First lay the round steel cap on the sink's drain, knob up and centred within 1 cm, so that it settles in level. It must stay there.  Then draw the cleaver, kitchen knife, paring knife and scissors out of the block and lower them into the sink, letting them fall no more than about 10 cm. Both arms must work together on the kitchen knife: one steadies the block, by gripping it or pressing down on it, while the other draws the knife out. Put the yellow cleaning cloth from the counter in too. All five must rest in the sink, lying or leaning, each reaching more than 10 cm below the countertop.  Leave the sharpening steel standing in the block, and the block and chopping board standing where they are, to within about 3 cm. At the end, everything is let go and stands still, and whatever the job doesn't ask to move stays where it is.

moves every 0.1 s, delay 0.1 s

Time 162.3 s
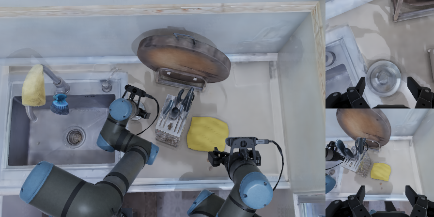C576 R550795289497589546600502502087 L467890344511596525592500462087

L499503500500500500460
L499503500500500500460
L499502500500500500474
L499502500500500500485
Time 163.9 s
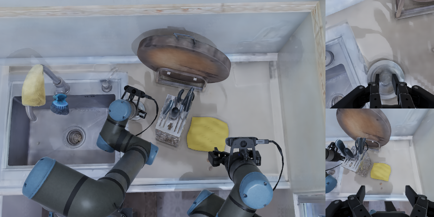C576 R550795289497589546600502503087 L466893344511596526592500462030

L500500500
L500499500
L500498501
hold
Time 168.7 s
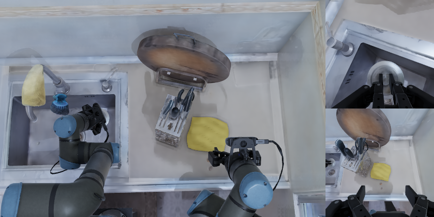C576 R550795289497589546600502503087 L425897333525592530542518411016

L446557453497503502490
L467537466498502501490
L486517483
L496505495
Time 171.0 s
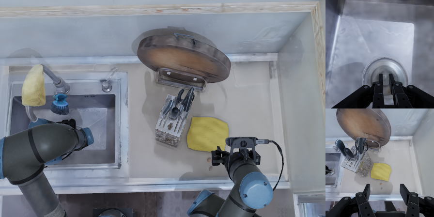C576 R550795289497589546600502503060 L390948324527596504514500401016

R500500500500500500489 L499502500
R500500500500500500495 L498502500
L498502500
L499502500
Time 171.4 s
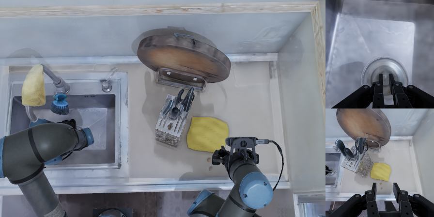C576 R550795289497589546600502503041 L389949324527596504514500401016

L499501501
L499502501
L498502500
L499502500
L499502500
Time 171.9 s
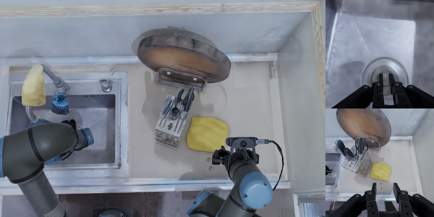C576 R550795289497589546600502503041 L389950323527596504514500401016

L499502501
L499503501
hold
L500502500
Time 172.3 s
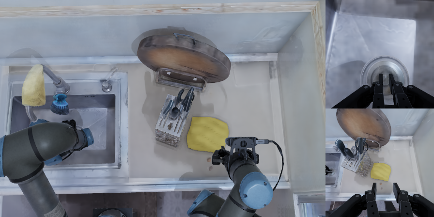C576 R550795289497589546600502503041 L389951323527596504514500401016

L499501501
L499502501
hold
L500502500
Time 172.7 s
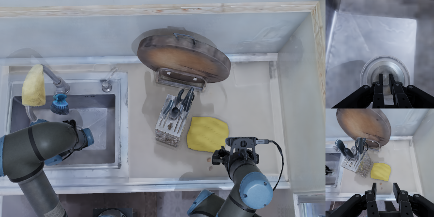C576 R550795289497589546600502503041 L389952324527596504514500401016

L500502500
L500503500
L500500500
hold
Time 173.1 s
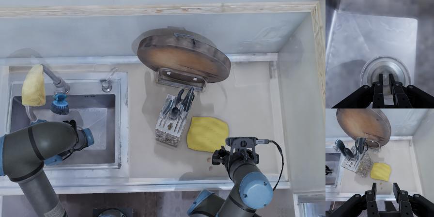C576 R550795289497589546600502503041 L389952324527596504514501401016

L500499499
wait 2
R500499501
R501498505498502501500
R502496512496504502500
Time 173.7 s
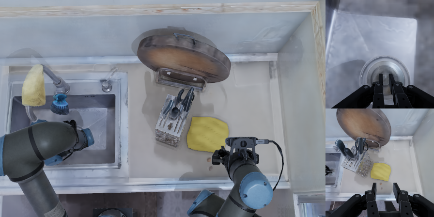C576 R550795289497589545600502502041 L389952323527596504514500401016

R503496521494506503500
R501496528493507503500
R497498536491508503500
R491501544491509502500
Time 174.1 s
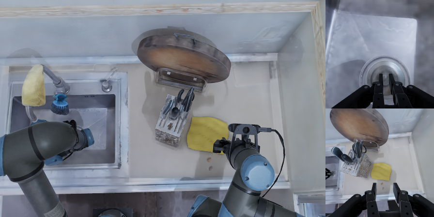C576 R550794297498592539600505495041 L389952323527596504514500401016

R484506551491510500500
R475512554492511499500
R466516555493511498500
R459521553495510497500
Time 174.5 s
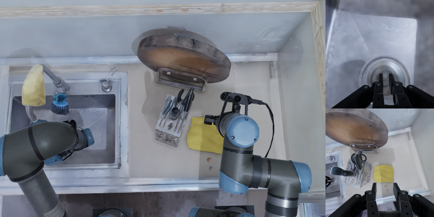C576 R544796315502596529598504482041 L389952323527596504514500401016

R454523548496509496500
R453525541498508496500
R456523533499507497500
R465519524500505497500
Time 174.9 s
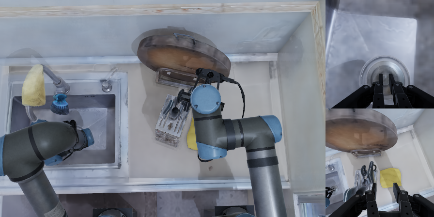C576 R528804331509597524596498471041 L389952323527596504514500401016

R477512514499503498500
R490505506
R497501502
hold
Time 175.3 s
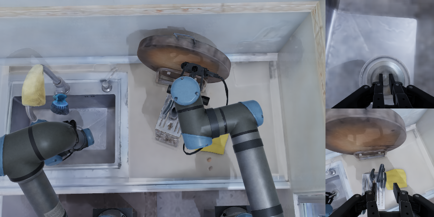C576 R520808336512597523594496467041 L389952323527596504514500401016

hold
hold
L500500501500500500516
L500500501500500500516
L500500501500500500516
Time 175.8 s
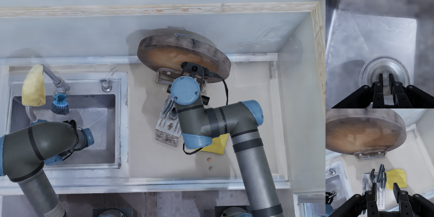C576 R520808336512597523594496467041 L389952323527596504514500401020

L500500500501500500508
hold
hold
hold
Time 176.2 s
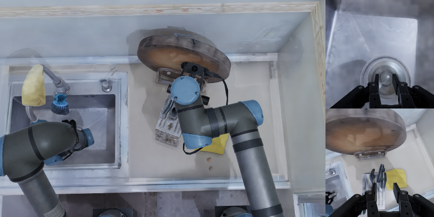C576 R520808336512597523594496467041 L389952324527596505514501401032

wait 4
L501488500
L503475500
L514458499502498498468
L525452498504497496468
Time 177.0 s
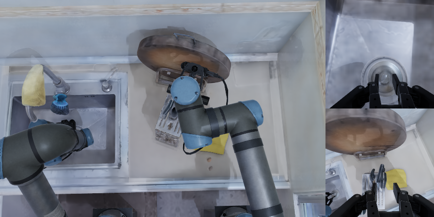C576 R520808336512597523594496467041 L390945323528596505514501401030

L536448496505496495470
L539448497506496495485
L541448497506495494500
L541449497507495494500
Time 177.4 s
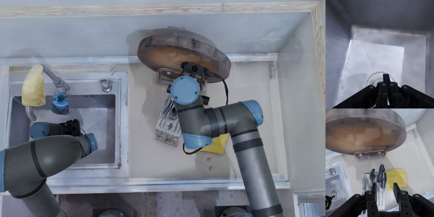C576 R520808336512597523594496467041 L402929322533594512519506402000

L541449496506495494500
L541449496506496494500
L541448496506496494500
L541449496507496494500
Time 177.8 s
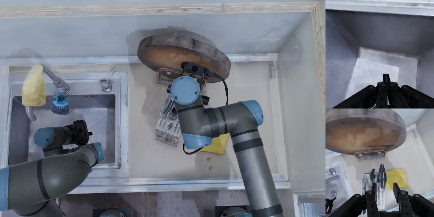C576 R520808336512597523594496467041 L417911320539590521525511404000

L541449496507495494500
L541449496507495494500
L541448496506495494500
L542449495506496494500
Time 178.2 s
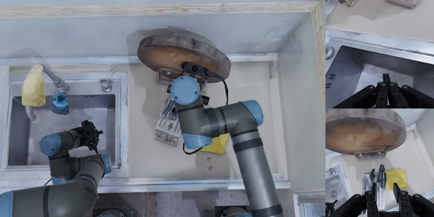C576 R520808336512597523594496467041 L432893318544584530532517407000

L541449495506496494500
L542449495506495494500
L541448496506495494500
L541449495506495494500
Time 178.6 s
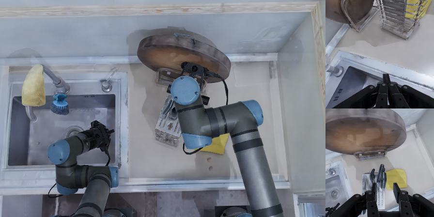C576 R520808336512597523594496467041 L447875317548578539539521410000

L541450495507496494500
L541450494507495494500
L541449495506495494500
L541449494506495494500
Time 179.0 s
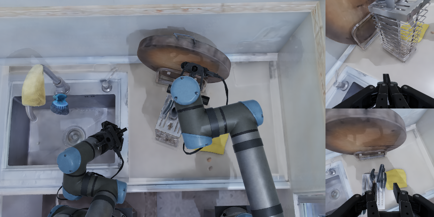C576 R520808336512597523594496467041 L461857315551571548546525414000

L539452495506496494500
L537454496506496495500
L522472498503497497500
L510486499
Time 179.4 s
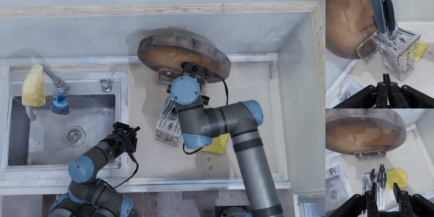C576 R520808336512597523594496467041 L476839313553564556552527419000

hold
hold
hold
L521497500496503498500
L567493498485509494500
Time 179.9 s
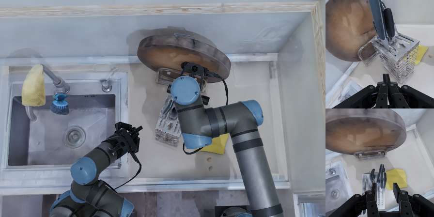C576 R520808336512597523594496467041 L476839313553564556552527419000

L609490491475515491500
L603493487475513493500
L556497490486507497500
L516500497496502500500
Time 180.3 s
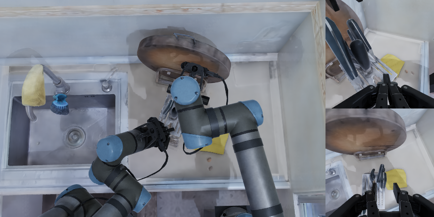C576 R520808336512597523594496467041 L507836310565570530541501409000

hold
hold
hold
hold
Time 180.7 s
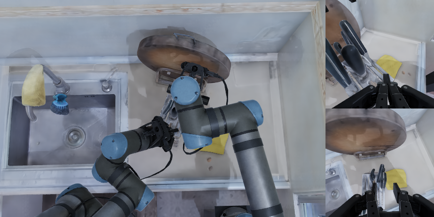C576 R520808336512597523594496467041 L510836310565570528540500408000

L500500500
L500501500
L500502500
L500503500
L500504499
L500503499
L500504499
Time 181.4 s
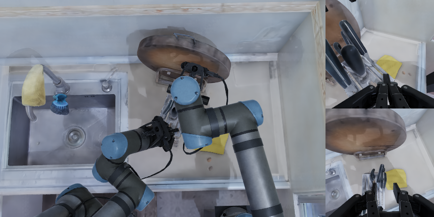C576 R520808336512597523594496467041 L510837310566570528540500408000

L499504500
L499504500
L499503500
L500503499
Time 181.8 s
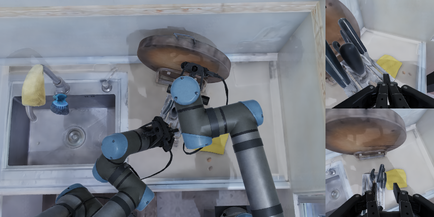C576 R520808336512597523594496467041 L510838310566570528540500408000

L500504499
L500504499
L499504500
L499503500
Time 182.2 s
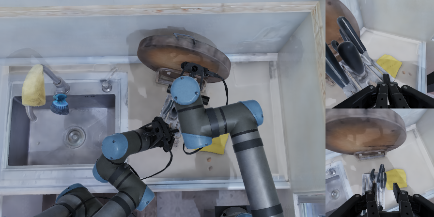C576 R520808336512597523594496467041 L510839310566570528540500408000

L499504500
L500504499
L500504499
L500503500
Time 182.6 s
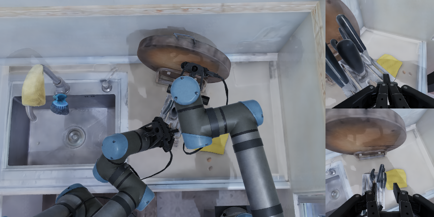C576 R520808336512597523594496467041 L510839310566570528540500408000

L499504500
L499504500
L499504499
L500500500
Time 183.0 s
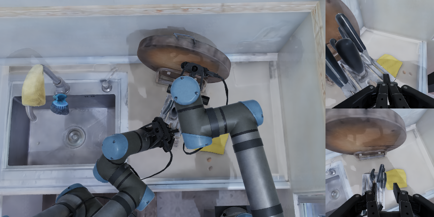C576 R520808336512597523594496467041 L510840310566570529540500408000

hold
L500499500
hold
L500500500
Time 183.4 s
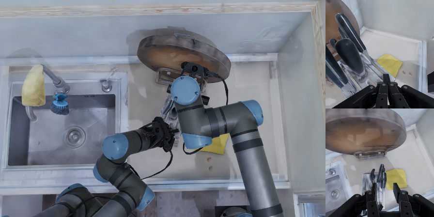C576 R520808336512597523594496467041 L510840310565570528540499408000

L500501500
L500502500
L500503500
L499503500
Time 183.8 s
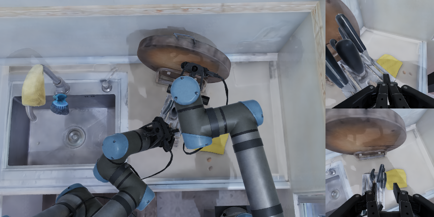C576 R520808336512597523594496467041 L510840310566570529540500408000

L499502499
L499502499
L499502499
L499502499
L499502499
L499502499
R502515505
R505543512
R507556514
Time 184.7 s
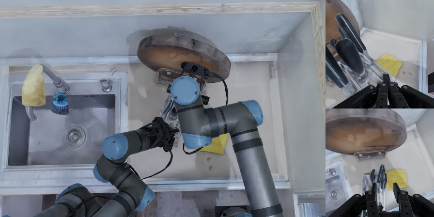C576 R520811337512597523594496467041 L510840310566570529540500408000

R505538508
R502512502
hold
hold
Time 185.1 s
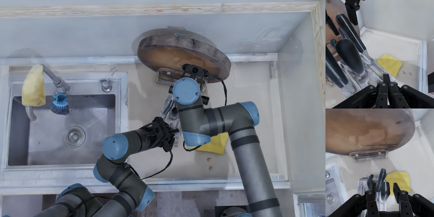C576 R522823340512597523594496467041 L510840310566570529540500408000

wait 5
R500500500501500500460
R500500500501500500460
R500499500500500500461
R500499500500500500478
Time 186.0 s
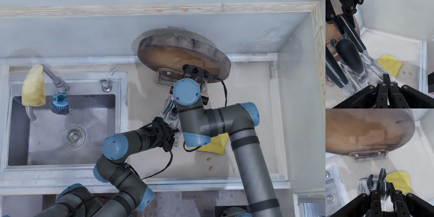C576 R522823340512596523594496467021 L510840310566570529540500408000

R500499500500500500480
R500501501500500500480
R500500500500500500480
hold
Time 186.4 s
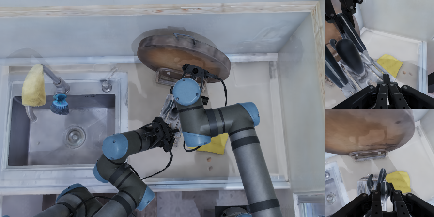C576 R522823340512597523594496467020 L510840310566570529540500408000

hold
hold
hold
R500490500
R500479500
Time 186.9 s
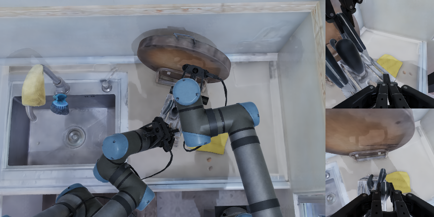C576 R522823340512597523594496467020 L510840310566570529540500408000

R501464502
R501459504
R504456510
R505457515
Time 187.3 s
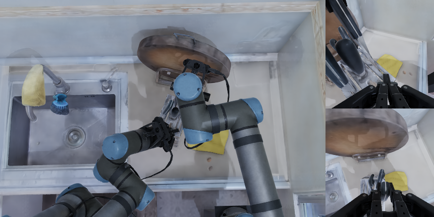C576 R522811341512597523594496467020 L510840310566570529540500408000

R506455515
R504453512
R502450506
R501450503
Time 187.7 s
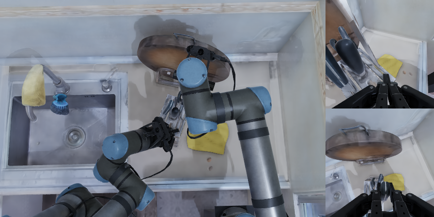C576 R524795345512596523594496467020 L510840310566570529540500408000

R500450501
R500451501
R500469501
R500487501
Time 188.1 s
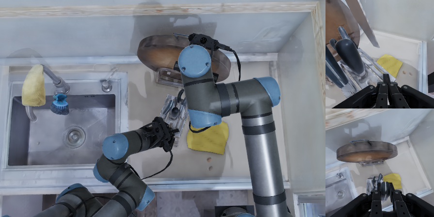C576 R524775345512596524594496467020 L510840310566570529540500408000

hold
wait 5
L491492497
L483483494499499499500
L467469495496497495500
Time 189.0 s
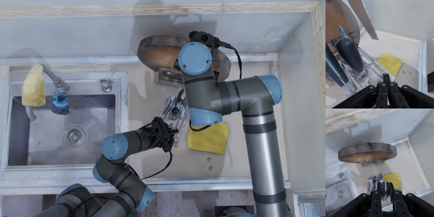C576 R524775346512596523594496467020 L507838309565570528540499409000

L459463498494495492500
L449459503491494490500
L448460503490493489500
L449462505490493488500
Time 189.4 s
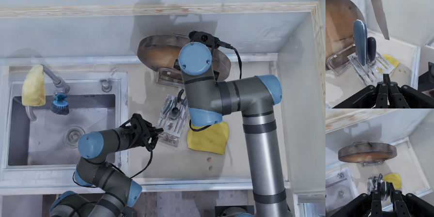C576 R524775346512596523594496467020 L493827309570566526545487412000

L452464503491493489500
L471477503495496493500
L487489501498498497500
L501499500
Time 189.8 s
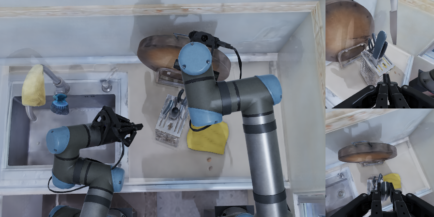C576 R524775346512596523594496467020 L479816310576560525549474417000

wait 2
L494501503500499501500
L478506510500494503500
L453513518499487507500
L427520523499480510500
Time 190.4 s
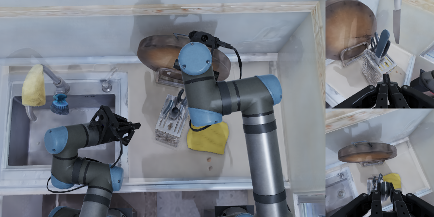C576 R524775346512596523594496467020 L474818312573562528553474419000

L403525521497476513500
L384529513495472515500
L371530499493470516500
L365531481491469516500
